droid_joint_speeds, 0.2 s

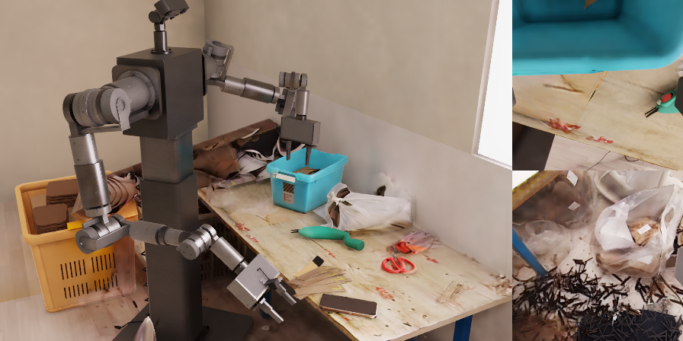R joints 100 -87 -78 -86 10 44 -8, 564 -400 35, 79 -7 -60, -11 -99 -4, 80. L joints 20 57 -21 -112 -81 102 -146, 392 303 226, -3 -7 -100, 94 -33 -1, 80. Camera 947 -1675 927, -32 88 -34, 94 34 0

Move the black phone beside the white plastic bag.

[0.85, -0.30, -0.05, 0.72, -0.38, 0.37, -0.01, 0.01, 0.00, 0.00, 0.00, 0.00, 0.00, 0.00, 0.00, 0.01]
